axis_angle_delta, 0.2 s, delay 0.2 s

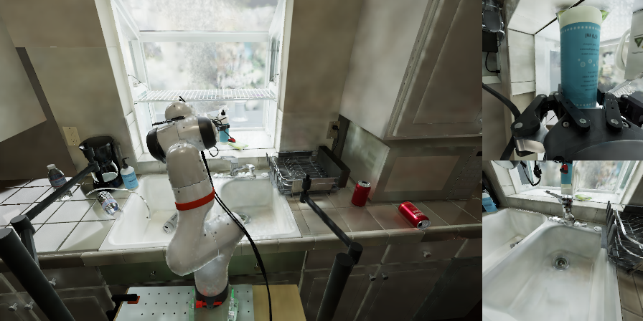R 789 -25 280, 64 -75 -20, 76 65 -1, 59. Camera -478 -87 735, 88 -2 -48, -3 -100 0

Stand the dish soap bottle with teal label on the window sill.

position: 0.2 0.0 -4.4; rotation: -0.65 -0.75 -0.11 3.8; gripper: 3.0
